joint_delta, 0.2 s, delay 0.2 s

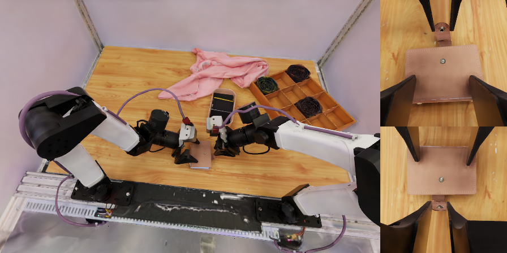R joints 36 80 36 -16 -41 -46, 174 -64 63, -7 76 -65, 100 8 -2, 20. L joints -42 95 21 44 44 23, 174 5 43, 0 -93 -36, -100 0 0, 70. Camera -116 -3 714, 50 5 -86, 11 -99 0

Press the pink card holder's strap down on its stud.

R540533521541523544499 L494505501468485516501
